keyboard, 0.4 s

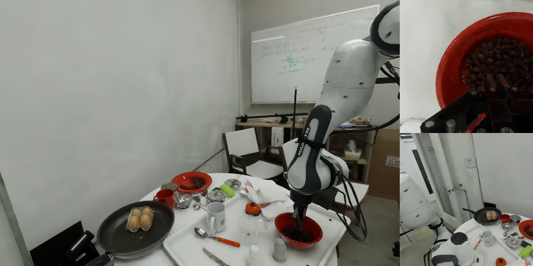R 347 553 632, 0 100 -1, -71 -1 -71, 8. Camera 606, -2 24 97, 100 6 0

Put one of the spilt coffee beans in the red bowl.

> f2 x8
